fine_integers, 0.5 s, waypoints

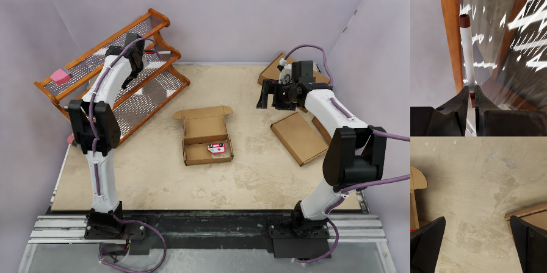R 427 -239 129, 57 29 -77, 11 -96 -28, 87. L 499 365 172, 38 59 -72, -40 -59 -70, 8. Camera -114 13 861, 48 -1 -88, 0 -100 1
42731,-23902,12929,-27036,-293,-8735,8679,49863,36528,17228,-22818,6945,-2688,790

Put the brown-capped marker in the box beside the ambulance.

42720,-23893,12938,-27021,-315,-8757,8660,44257,29742,19941,-22710,6942,-2770,0
